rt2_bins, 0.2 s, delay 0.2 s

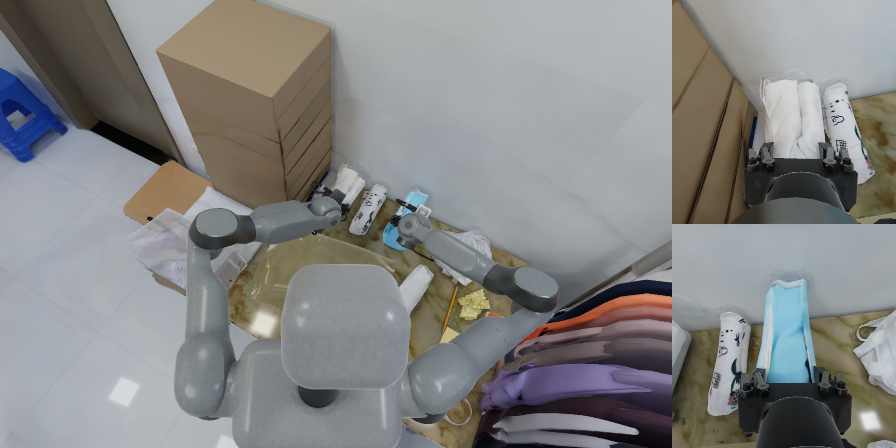R 610 -289 112, 53 -7 -84, -44 -87 -21, 68. L 695 -54 150, 69 -18 -70, -48 -84 -26, 65. Camera -103 -16 1359, 50 -2 -87, 0 -100 2

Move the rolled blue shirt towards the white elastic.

0 128 128 111 128 128 128 176 131 125 106 128 128 128 186
